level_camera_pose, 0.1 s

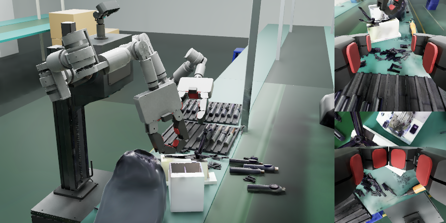R 29 722 1470, 28 96 -6, -82 20 -54, 1. L 95 683 1775, -23 41 -88, -96 8 28, 106. Camera 852, 0 34 94, 100 0 0
R507681618528596494418520446001 L524671694477541412404508528106

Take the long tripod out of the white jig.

R508678617528596495419521446000
